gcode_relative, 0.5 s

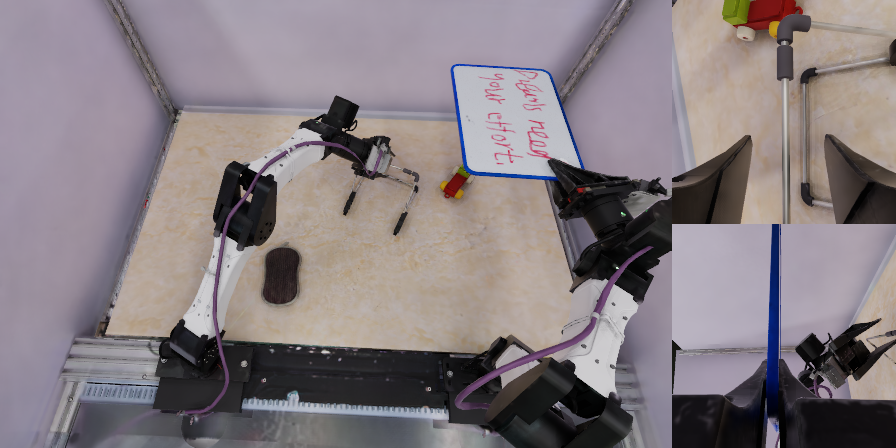R 314 -356 338, 98 21 -2, -2 2 -100, 3. L 486 -87 108, -5 -89 -45, -77 33 -55, 54. Camera -113 16 861, 49 2 -87, 5 -100 0

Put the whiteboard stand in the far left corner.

T1 G91 G1 X-0.4 Y0.8 Z0.9 A-0.2 B-0.1 C0.4 S0.0
T2 G91 G1 X0.2 Y1.3 Z0.1 A0.1 B-0.2 C0.1 S0.0
